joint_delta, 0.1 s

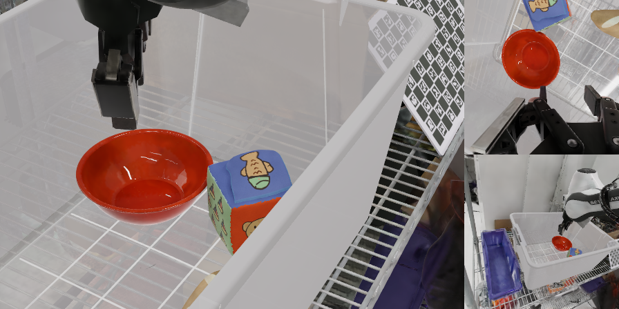R joints -2 41 3 -81 -18 132 -19, 773 -30 222, 18 -19 -96, -47 84 -26, 53. Camera 395 404 576, 42 -68 -59, -85 -52 0

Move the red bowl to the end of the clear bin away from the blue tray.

done
